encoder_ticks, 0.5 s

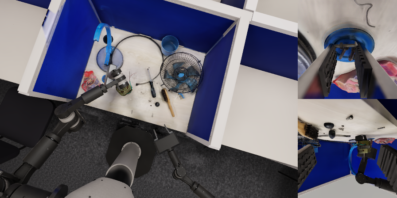R joints 98 -56 20 107 -43 -28 71, 368 -157 88, 68 61 -40, -67 74 -1, 70. L joints 31 99 -22 -33 -34 96 43, 599 294 26, -4 42 -91, -100 -10 0, 21. Camera 435 -57 1228, 9 2 -100, 28 -96 0
3167,1410,2271,3260,1555,1734,2851,70,2401,3176,1793,1670,1661,3141,2538,21

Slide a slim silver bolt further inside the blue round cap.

3166,1404,2271,3257,1552,1739,2853,70,2398,3183,1796,1684,1660,3140,2542,36
